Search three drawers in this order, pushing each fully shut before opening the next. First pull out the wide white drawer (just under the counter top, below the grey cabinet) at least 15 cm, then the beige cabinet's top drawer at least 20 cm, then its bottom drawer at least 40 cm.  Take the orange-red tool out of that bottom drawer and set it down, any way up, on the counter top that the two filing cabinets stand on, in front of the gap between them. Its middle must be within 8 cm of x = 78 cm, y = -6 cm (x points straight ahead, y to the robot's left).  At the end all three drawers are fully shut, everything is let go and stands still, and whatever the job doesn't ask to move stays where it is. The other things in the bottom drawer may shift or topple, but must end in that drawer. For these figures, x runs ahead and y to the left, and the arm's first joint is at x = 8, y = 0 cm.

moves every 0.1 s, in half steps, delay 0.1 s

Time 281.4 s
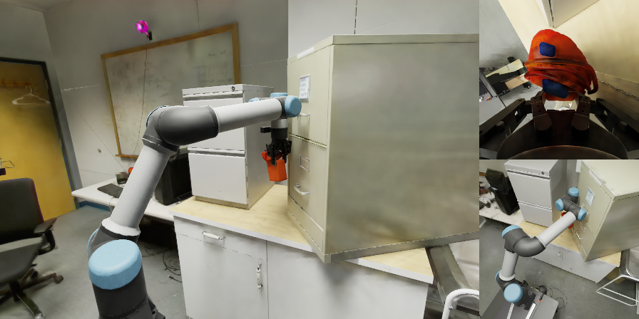C514 R540574509499600500585500553053

R460472492
R484488497
hold
hold
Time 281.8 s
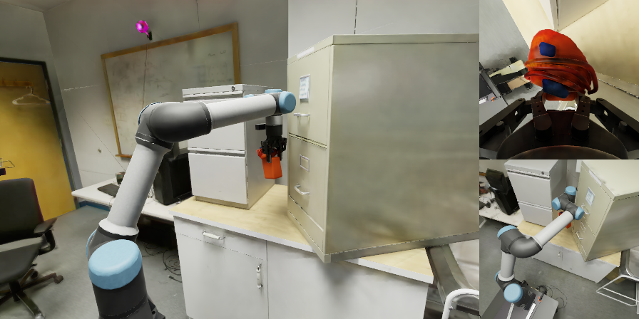C514 R535570508500600500585500553053

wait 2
R503512503
R505550510504500501490
R505604517509500505490
R502654520513500511490
R492682516517500512490
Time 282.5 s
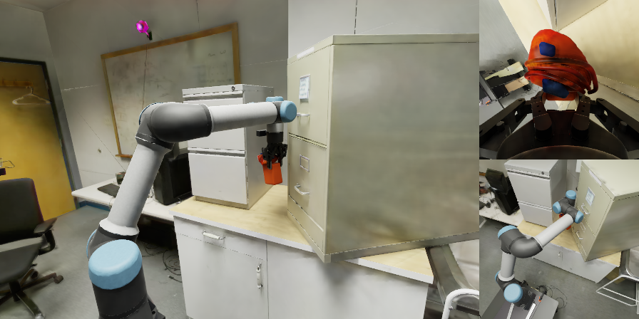C514 R536585511497600505585500553053

R480692510517500512490
R465686503517498512490
R459666496515498512490
R458632492514500509490
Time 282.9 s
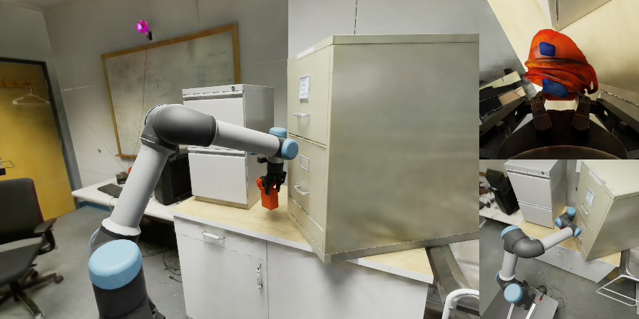C514 R531618512490598516584500554053

R471584492509500505490
R485540495
R496514499
R498508499
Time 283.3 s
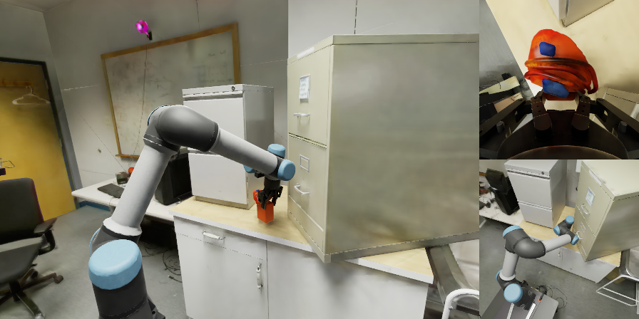C514 R527628511488597519584499554053

R498506499
R500506500
R500506500
R500504500
hold
R500504500
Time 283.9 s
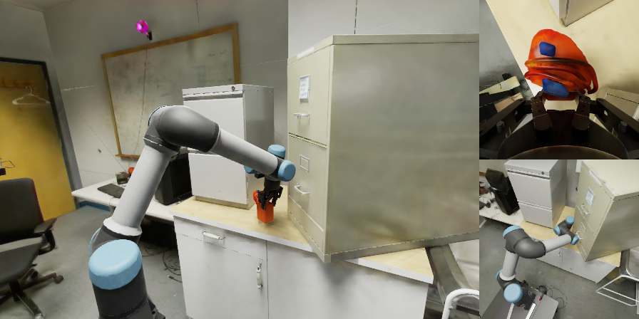C514 R527628511488597519584500554053

R500506500
R500506500
R498506499
R498506499
R500508500
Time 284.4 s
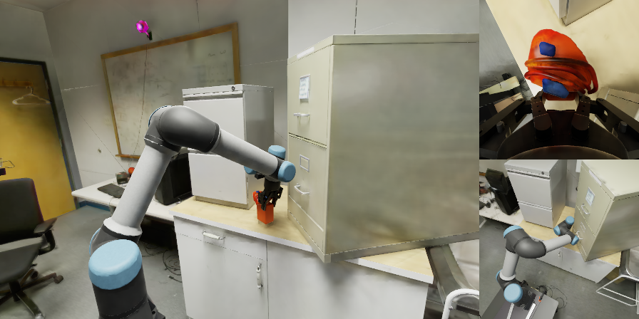C514 R527629511488597519584500554053

R500508500
R500508500
R500506500
R500506500
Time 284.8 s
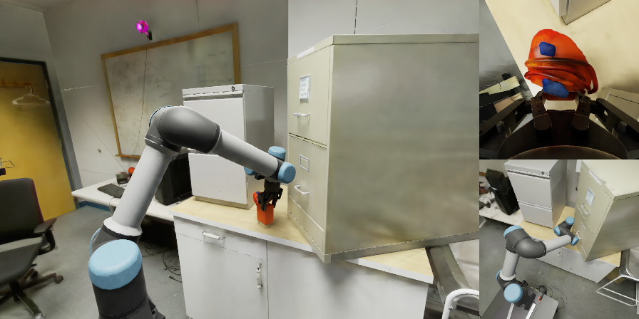C514 R527630511488597519584500554053

R500506500
R498506499
R498508499
R498508499
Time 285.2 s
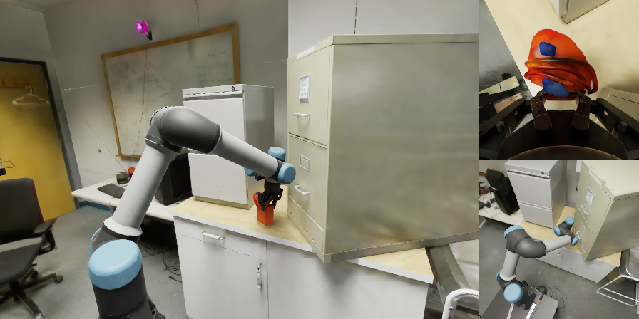C514 R527631511488597519584500554053

R500508500
R500508500
R500500500
hold
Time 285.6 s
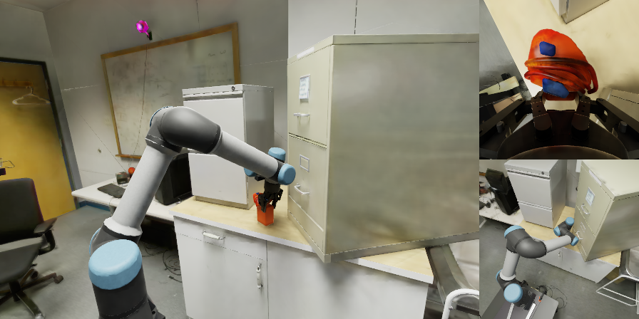C514 R527631511488597520584500554053

hold
hold
R502500501500500500520
R502500501500500500520
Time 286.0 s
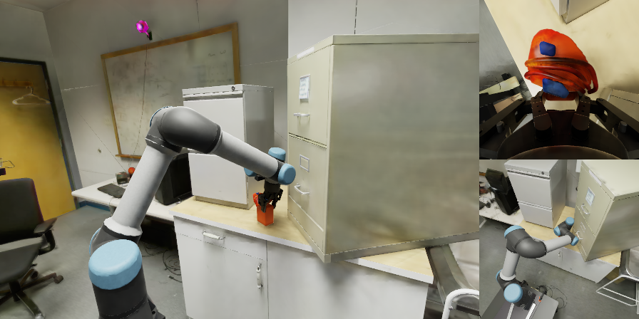C514 R527631511488597519584500554053

R500500500500500500520
R500500500500500500515
hold
hold
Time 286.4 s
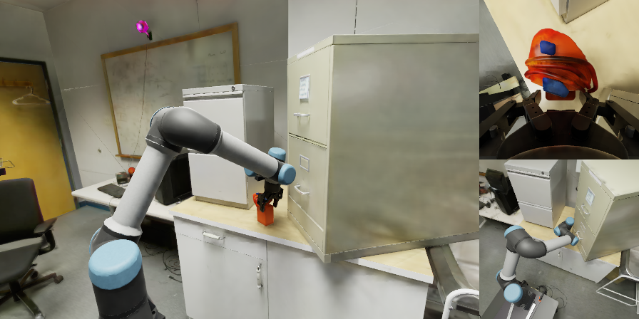C514 R527631511488597520584500554073

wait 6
R505476493
R509452486
R507412486
R502390488
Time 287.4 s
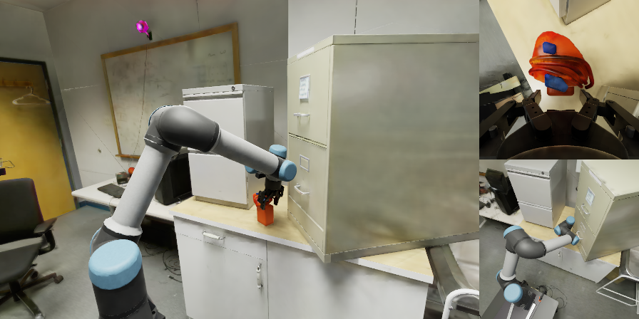C514 R528625509487597519584501554073

R490376481
R480378472
R466384463
R461388459
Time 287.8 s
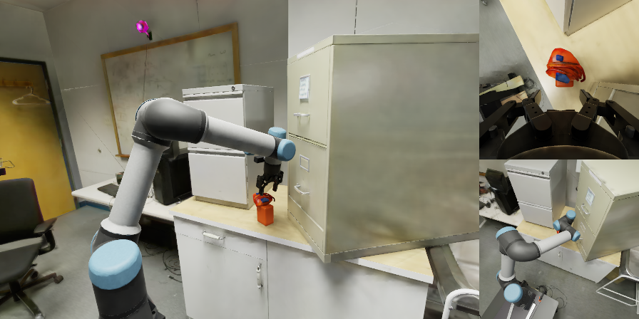C514 R525603504487597519584501554073

R463408461
R467424467
R481458483
R490480492
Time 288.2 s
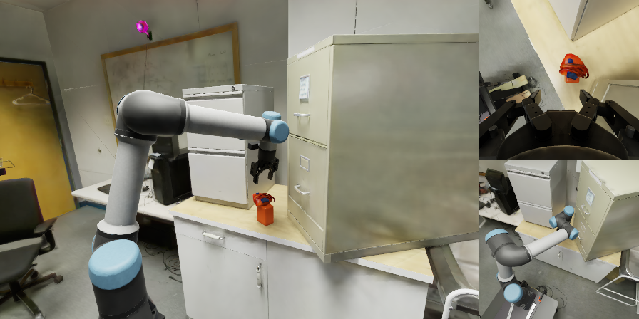C514 R519589498488597519584500554073

hold
hold
hold
hold
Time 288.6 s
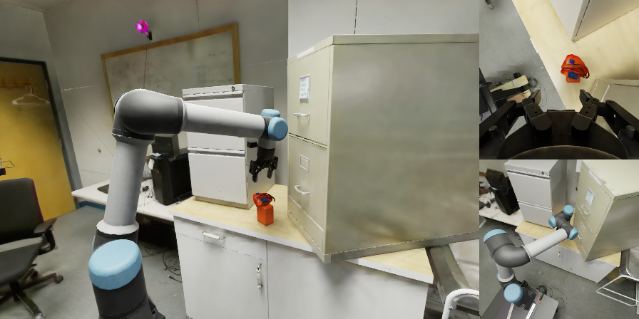C514 R519589498488597519584500554073

hold
hold
hold
hold
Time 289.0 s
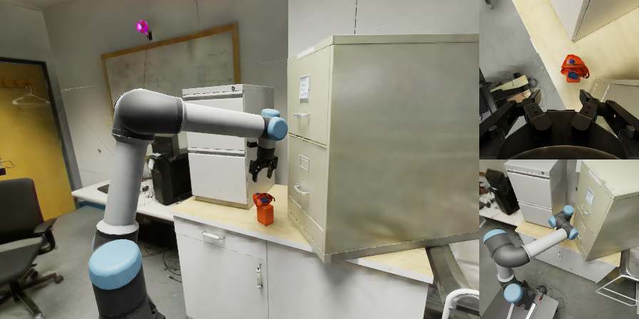C514 R519589498488597519584500554073

hold
hold
hold
hold
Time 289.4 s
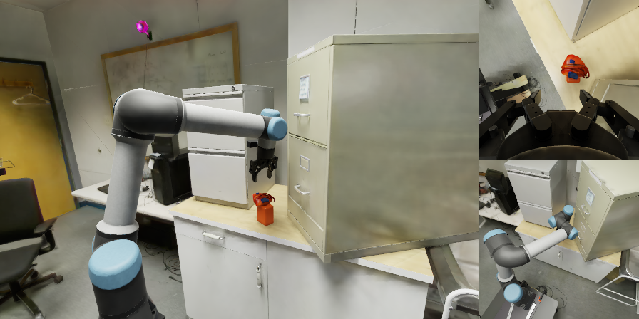C514 R519589498488597520584500554073

done
